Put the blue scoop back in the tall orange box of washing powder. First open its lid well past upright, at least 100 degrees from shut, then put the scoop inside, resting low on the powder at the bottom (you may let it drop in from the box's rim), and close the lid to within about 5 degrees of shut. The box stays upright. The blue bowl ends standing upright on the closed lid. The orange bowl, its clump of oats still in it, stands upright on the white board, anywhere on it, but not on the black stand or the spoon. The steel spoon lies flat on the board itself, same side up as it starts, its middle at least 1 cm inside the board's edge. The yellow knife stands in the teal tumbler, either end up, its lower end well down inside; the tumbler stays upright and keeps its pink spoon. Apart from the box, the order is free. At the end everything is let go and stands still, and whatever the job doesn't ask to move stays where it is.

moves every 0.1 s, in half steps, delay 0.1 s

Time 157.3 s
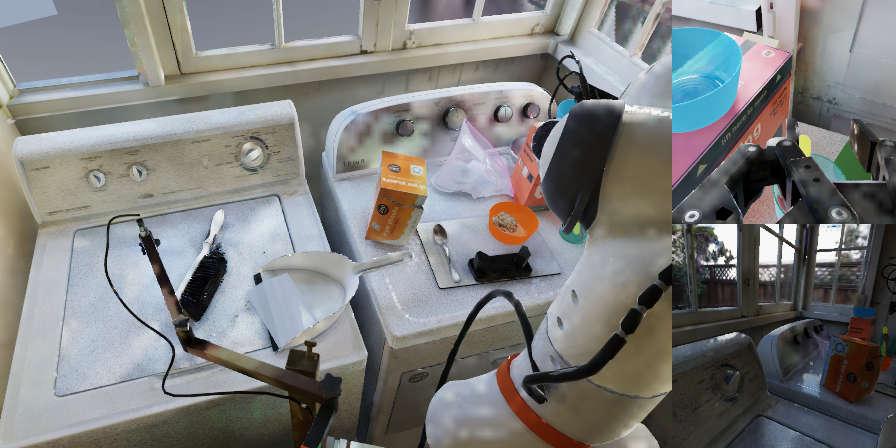C547 R653656443572548550557500418040e573566321

hold
hold
hold
hold
hold
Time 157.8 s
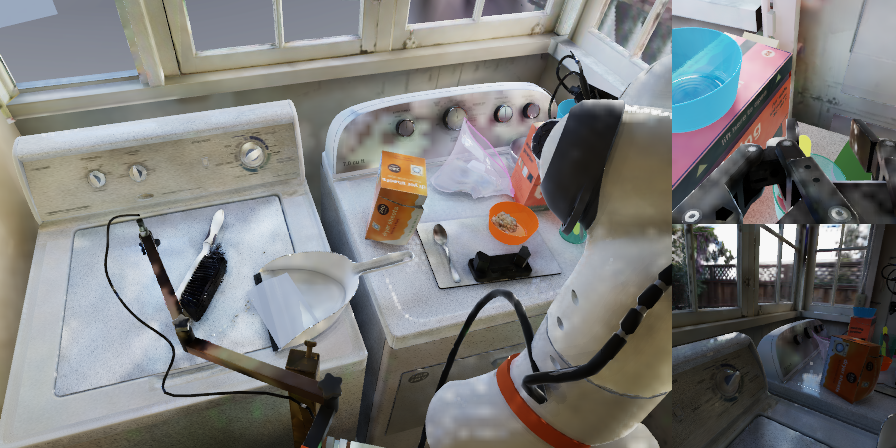C547 R653656443572548550557500418040e573566321

hold
hold
hold
hold
hold
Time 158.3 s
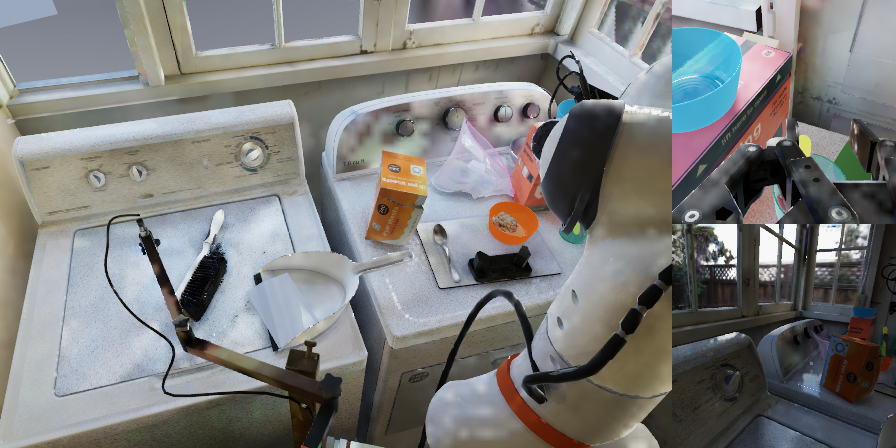C547 R653656443572548550557500418040e573566321

done
